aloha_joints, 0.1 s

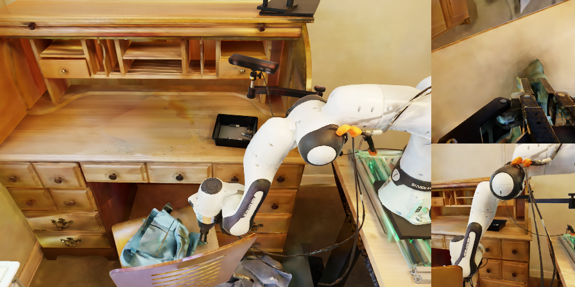R joints -1 88 -5 -72 -8 167 12, 638 -66 -297, 12 -12 -99, 9 99 -11, 14. Camera 557 660 788, 3 -77 -63, -100 -4 0
[-0.024, 1.535, -0.089, -1.264, -0.138, 2.921, 0.208, 0.16]

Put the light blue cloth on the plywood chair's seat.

[-0.028, 1.549, -0.084, -1.249, -0.135, 2.906, 0.207, 0.00]
